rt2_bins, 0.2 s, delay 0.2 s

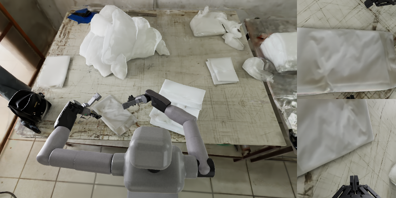R 528 214 91, 28 62 -73, 74 35 57, 0. L 387 423 92, 18 -35 -92, -65 -74 15, 0. Camera -103 11 1253, 49 3 -87, 4 -100 -1

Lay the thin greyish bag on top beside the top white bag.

0 129 128 120 129 128 128 255 126 128 119 128 128 127 255
